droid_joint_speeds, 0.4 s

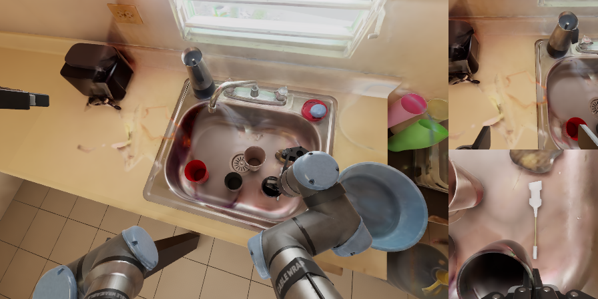R joints -52 -101 -137 -30 93 38, 386 -157 135, 0 6 -100, 0 -100 -6, 6. L joints -45 -52 -111 -85 71 41, 371 364 569, 49 1 -87, 0 -100 -1, 88. Camera 268 -69 823, 29 20 -94, 25 -96 -12

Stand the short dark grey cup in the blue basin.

[-0.41, 0.43, 0.28, -0.74, 0.01, -0.41, 1.00, 0.00, 0.00, 0.00, 0.00, 0.00, 0.00, 0.00]
